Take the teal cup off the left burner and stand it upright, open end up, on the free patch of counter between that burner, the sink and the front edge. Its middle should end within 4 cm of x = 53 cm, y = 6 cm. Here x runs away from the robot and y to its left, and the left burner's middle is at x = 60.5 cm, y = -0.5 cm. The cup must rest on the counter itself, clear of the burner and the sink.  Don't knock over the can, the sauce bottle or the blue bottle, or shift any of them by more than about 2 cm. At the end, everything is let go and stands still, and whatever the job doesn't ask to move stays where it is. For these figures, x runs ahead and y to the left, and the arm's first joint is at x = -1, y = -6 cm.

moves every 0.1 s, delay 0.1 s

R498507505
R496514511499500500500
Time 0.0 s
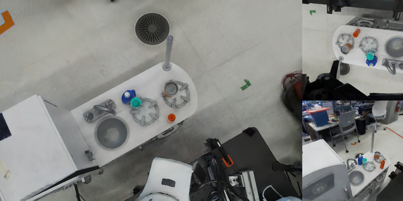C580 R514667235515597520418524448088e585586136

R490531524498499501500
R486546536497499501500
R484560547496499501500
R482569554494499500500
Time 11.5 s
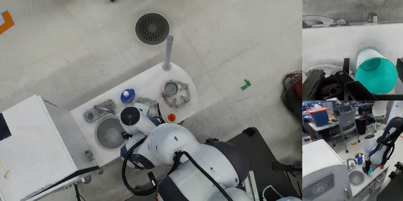C580 R489829271505599491410500457071e531668233

R496494497499499500516
R497493498499499500508
R499493498
R501494498
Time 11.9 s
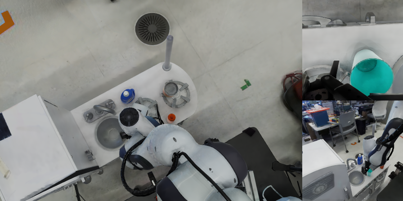C580 R487829271504599491410500456088e531669233

R502494499
R503495498
R503496498
R503497497
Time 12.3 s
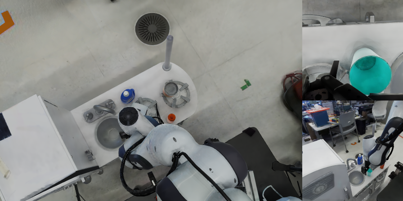C580 R487828271505599490410500456088e531668233

R503498497
R502492498
R501486500
R499468503
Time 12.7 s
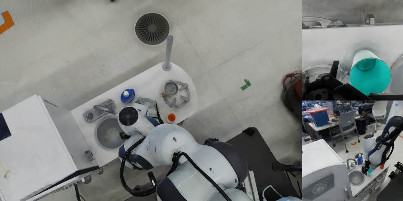C580 R487827271505599490410500456088e531665233

R498453505
R499443505
R500439503
R502450500
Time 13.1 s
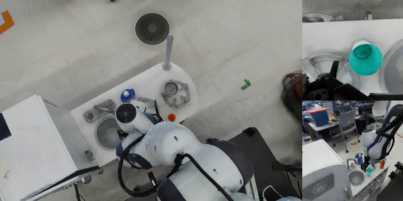C580 R486813273505599491411500455088e531656233

R504462498
R504479496
R504491497
R502499498
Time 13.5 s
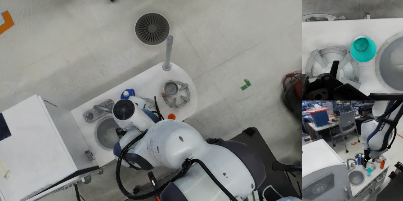C580 R487804273506599490411501455088e532646233

hold
R499502502
R498501503
R498501503
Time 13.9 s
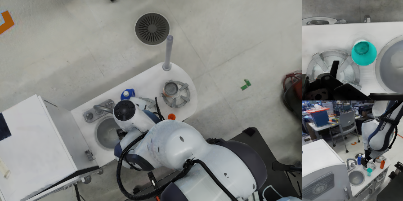C580 R487804272506599489411501455088e532645233

R498501503
R498501503
R497501502
R497501502
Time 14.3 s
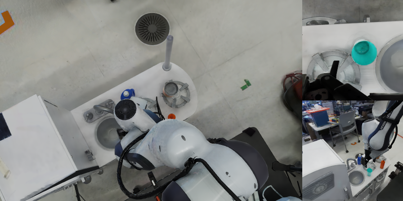C580 R487804272505599489410500456088e533645233

R497501502
R498501503
R499502502
R499502502
R500502501
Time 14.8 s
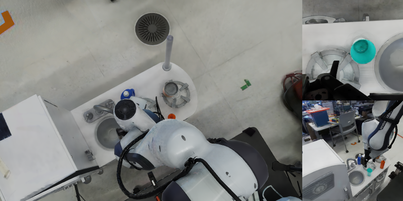C580 R487803272505599489410500456088e533645233

R500502501
R500502501
R500502501
R500502501
R501502500
R501502500
R501502500
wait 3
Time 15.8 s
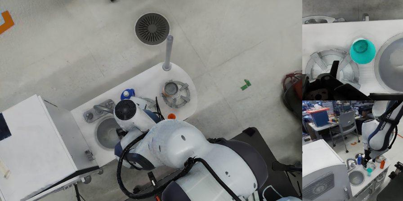C580 R487804272505599489410499456088e533646233

hold
hold
hold
hold
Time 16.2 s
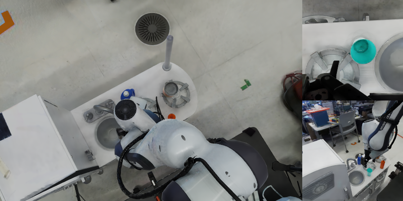C580 R487804272505599490410500456088e533646233

hold
hold
hold
hold
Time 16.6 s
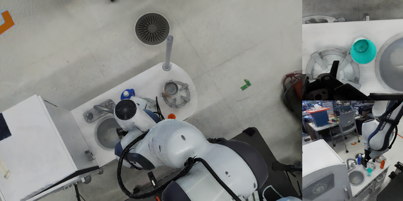C580 R487804272505599490410500456088e533646233

hold
hold
hold
hold
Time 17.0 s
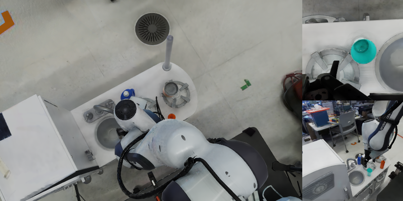C580 R487804272505599490410500456088e533646233

done
